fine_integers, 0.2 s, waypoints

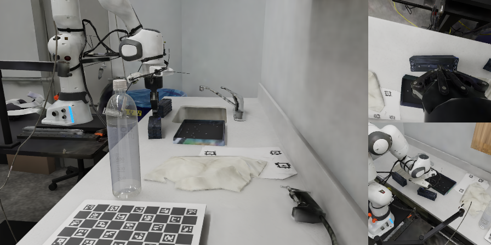R 385 -84 73, 0 0 -100, -18 98 0, 5. Camera 635 -1264 387, -10 95 -28, 99 11 -1
38484,-8366,7331,-2800,31283,18,486

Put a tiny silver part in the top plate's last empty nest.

38465,-8392,6760,-2954,31321,-26,23
